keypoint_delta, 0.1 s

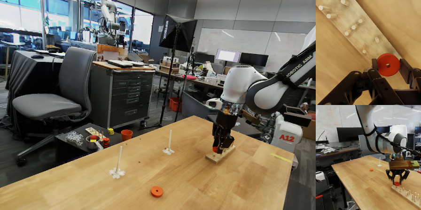R 305 364 649, 0 100 3, 10 3 -99, 36. Camera 419, 4 31 95, 99 -14 0

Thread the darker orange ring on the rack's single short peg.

R495509506505501457498498528
